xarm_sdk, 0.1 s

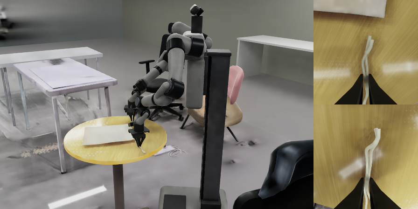R 421 -166 14, 1 0 -100, 100 4 1, 8. L 326 192 16, 1 0 -100, -85 -53 -1, 7. Base. Camera 91 1714 815, 8 -94 -34, -100 -9 0
right.set_servo_cartesian([421.4, -165.7, 14.5, 179.5, 0.1, 92.0])
right.set_gripper_position(74)
left.set_servo_cartesian([325.8, 192.1, 15.7, -179.4, -0.2, -57.8])
left.set_gripper_position(69)
base.move(0.0, 0.0, 0.0)

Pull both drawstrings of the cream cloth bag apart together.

right.set_servo_cartesian([426.9, -178.4, 17.7, 179.1, 0.1, 92.0])
right.set_gripper_position(0)
left.set_servo_cartesian([324.7, 205.3, 18.4, -179.0, -0.4, -57.9])
left.set_gripper_position(0)
base.move(-0.1, -0.3, 0.0)
